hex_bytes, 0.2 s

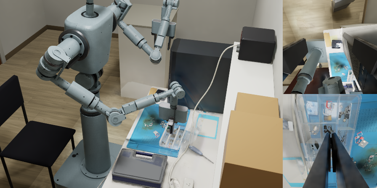R 173 1250 1451, 0 100 0, -94 0 33, 2. L 139 1002 2033, -3 100 -1, 93 3 -37, 88. Camera 1315, 0 56 83, 100 0 0

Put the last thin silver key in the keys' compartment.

8407D98797FA8017F6FFF800800800800800800011
